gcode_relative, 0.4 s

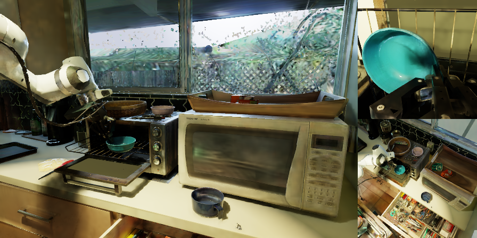R 658 76 183, 22 -25 -94, -8 96 -27, 4. Camera 25 -605 436, 86 48 -19, 48 -88 -1

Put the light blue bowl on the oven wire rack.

G91 G1 X1.4 Y0.5 Z-0.7 A0.0 B-0.1 C-0.1 S25.5
